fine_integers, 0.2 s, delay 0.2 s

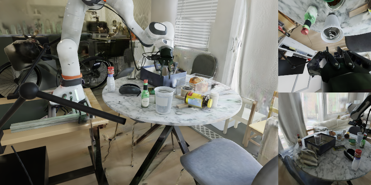R 470 -376 214, -33 -53 -78, 90 -44 -8, 39. Camera -73 -1214 498, 39 85 -36, 91 -41 0
46962,-37595,21401,22902,14767,-8560,3943

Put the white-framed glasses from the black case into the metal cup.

47156,-36464,25739,23045,14929,-8350,8380
